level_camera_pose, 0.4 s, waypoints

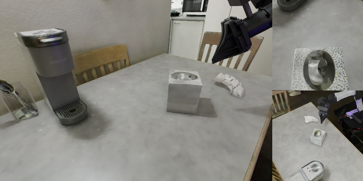R 255 163 445, -80 57 19, 24 2 97, 3. Camera 360, -2 52 85, 100 4 0
R564541361420557519524502597003

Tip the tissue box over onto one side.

R564540361418555517522502598000
